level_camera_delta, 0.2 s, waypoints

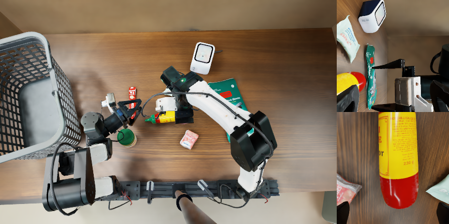R 50 812 265, -2 100 -1, -10 0 99, 92. L -114 755 269, 77 10 63, 11 -99 3, 71. Camera 912, 0 95 31, 100 0 0

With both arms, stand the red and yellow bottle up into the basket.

R491505504500495498499 L501499495498500494501
